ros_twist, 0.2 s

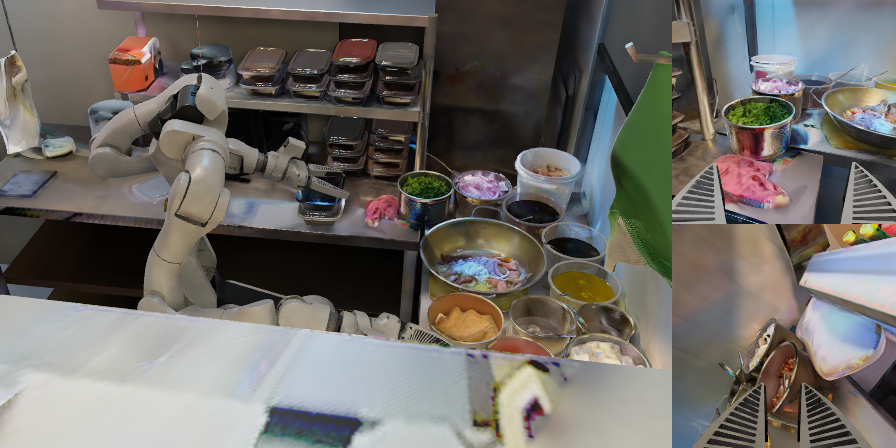R 476 -464 159, 94 -16 -30, -34 -46 -82, 31. L 357 258 159, 93 0 -36, 1 -100 3, 119. Camera 105 -1482 1219, 11 82 -56, 99 -13 0

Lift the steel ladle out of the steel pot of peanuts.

right_twist: {linear: {x: 0.029, y: -0.005, z: -0.010}, angular: {x: 0.00, y: 0.00, z: 0.00}}
right_gripper: {position: 0.032}
left_twist: {linear: {x: 0.000, y: 0.000, z: 0.000}, angular: {x: 0.00, y: 0.00, z: 0.00}}
left_gripper: {position: 0.119}
